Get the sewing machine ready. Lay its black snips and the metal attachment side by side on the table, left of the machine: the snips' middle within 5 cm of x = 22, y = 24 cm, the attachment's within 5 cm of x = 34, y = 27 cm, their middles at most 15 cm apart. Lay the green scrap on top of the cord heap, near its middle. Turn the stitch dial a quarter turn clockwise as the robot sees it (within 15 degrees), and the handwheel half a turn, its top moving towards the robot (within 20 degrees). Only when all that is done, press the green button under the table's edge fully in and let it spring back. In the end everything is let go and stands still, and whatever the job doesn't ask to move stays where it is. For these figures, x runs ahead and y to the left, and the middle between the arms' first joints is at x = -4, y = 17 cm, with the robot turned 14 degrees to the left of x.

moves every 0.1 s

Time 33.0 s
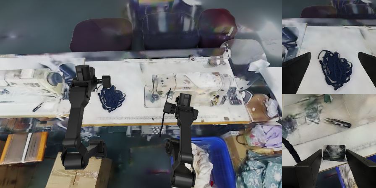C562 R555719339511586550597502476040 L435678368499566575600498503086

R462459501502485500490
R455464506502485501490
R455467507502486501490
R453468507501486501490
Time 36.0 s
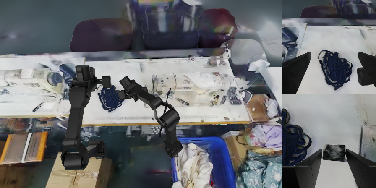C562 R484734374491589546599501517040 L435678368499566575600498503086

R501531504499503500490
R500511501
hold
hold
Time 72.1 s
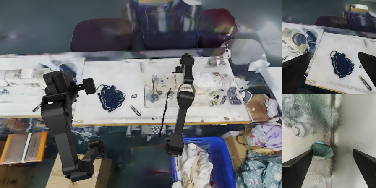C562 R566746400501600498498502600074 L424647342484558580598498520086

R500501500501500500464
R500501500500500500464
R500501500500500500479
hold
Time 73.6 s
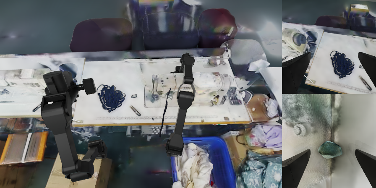C562 R566745400501600498498502600083 L424647342484558580598498520086

hold
R500498501
R500498501
hold
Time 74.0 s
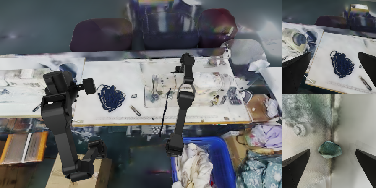C562 R566745400501600498498502600085 L424647342484558580598498520086

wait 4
R501502500
R501503499
R501504499
R502503500
R502503500
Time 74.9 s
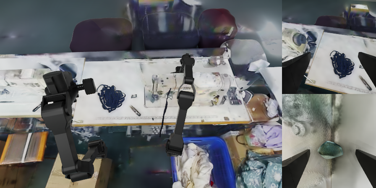C562 R566746400501600499498501600085 L424647342484558580598498520086

R501504500
R501505500
R501503500
R500503500
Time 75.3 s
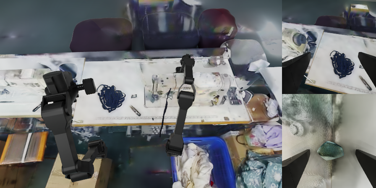C562 R567747400501600499498501600085 L424647342484558580598498520086

R500504500
R500505500
R500500500
hold
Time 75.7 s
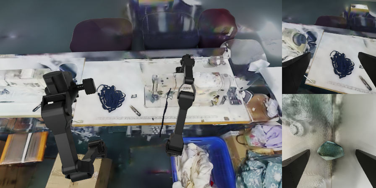C562 R567747400501600499498501600085 L424647342484558580598498520086

hold
hold
R500502500500500500460
R500501501501500500460
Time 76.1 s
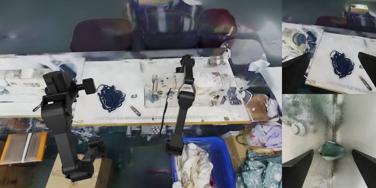C562 R567747398500600497499503600062 L424647342484558580598498520086

R500496502502500500460
R500500500500500500500
R500500500500500500505
R500496505503500500505
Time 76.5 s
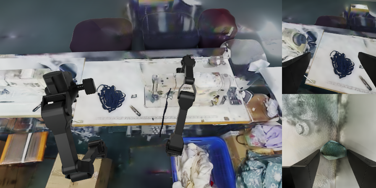C562 R567747398500600497499503600049 L424647342484558580598498520086

R500499503501500500505
hold
hold
hold
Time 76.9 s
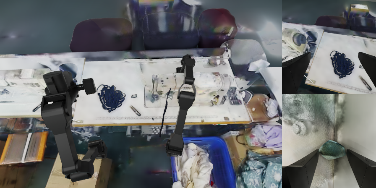C562 R567747399500600497499503600052 L424647342484558580598498520086

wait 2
R500499501
R500499501500500500460
R500499501500500500460
R500500500500500500460
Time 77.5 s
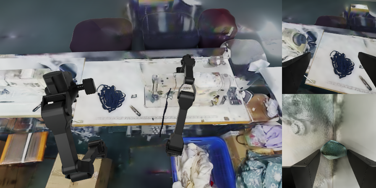C562 R567747399500600498499502600045 L424647342484558580598498520086

R499499500500500500460
R500499500500500500460
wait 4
R500493508503500499490
R500486516506500499490
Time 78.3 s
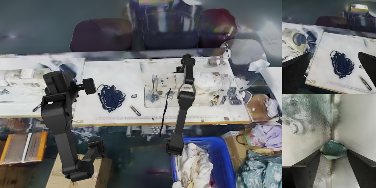C562 R567746401501600500499500600045 L424647342484558580598498520086

R499482524512500498490
R498482528516500498490
R497482528516504500490
R495481525515508503490
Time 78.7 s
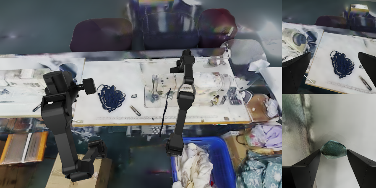C562 R566739412502598520502480598045 L424647342484558580598498520086

R494481523515510505490
R494481523515510506490
R494481523515510506490
R494482523514510506490
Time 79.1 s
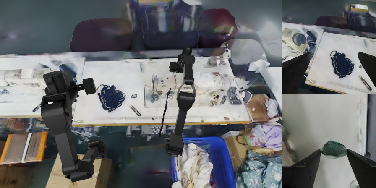C562 R564731422500592539519461590045 L424647342484558580598498520086

R494481523514510506490
R494481523514510506490
R494481523514510506490
R494481523514510506490
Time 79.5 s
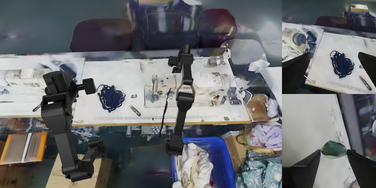C562 R562724432500583556535447578045 L424647342484558580598498520086

R494481522514510506490
R495481522514510506490
R496482522514510506490
R495481523514511505490
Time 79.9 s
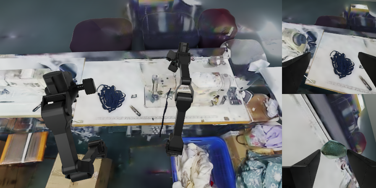C562 R561716441504570571549437560045 L424647342484558580598498520086

R496484519512509504490
R497488515510507504490
R499495507505503502490
R499499502
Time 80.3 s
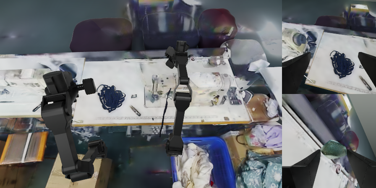C562 R560712446508562578556433548045 L424647342484558580598498520086

hold
hold
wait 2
R493502500499499500490
R470507498496495501490
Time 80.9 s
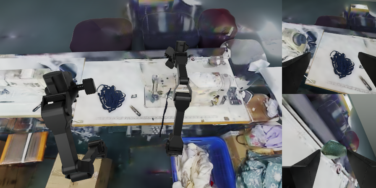C562 R557713446507563577555433550045 L424647342484558580598498520086

R439513495493490502490
R411517488490485501490
R390521477487482501490
R378524463485479500490
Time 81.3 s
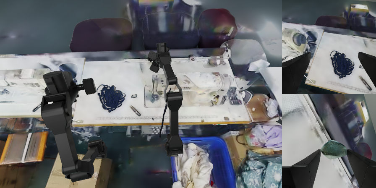C562 R520720439490574566543443570045 L424647342484558580598498520086

R373524448484477498490
R375524433483476497490
R383523420483476495490
R396520413485477494490
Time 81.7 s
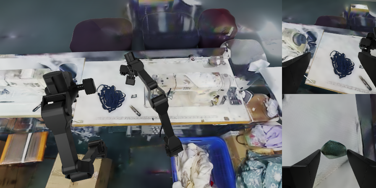C562 R471729410476588542513460591045 L424647342484558580598498520086

R414517412486478493490
R432514416488481492490
R450510427491484493490
R466507444494488495490
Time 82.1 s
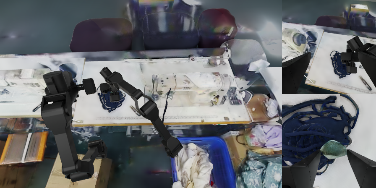C562 R446734380477595523488474596045 L424647342484558580598498520086

R482504467496493497490
R493501487498498498490
R499499498
hold
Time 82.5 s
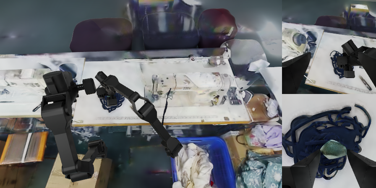C562 R442735372479596518481478596045 L424647342484558580598498520086

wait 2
R499502500
R500504500
R499505500
R499505500
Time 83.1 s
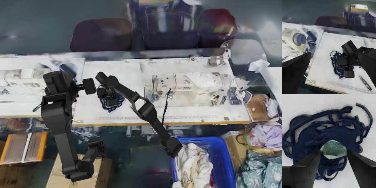C562 R442736372479596518482478596045 L424647342484558580598498520086

R499504500
R500504500
R500505500
R500504500
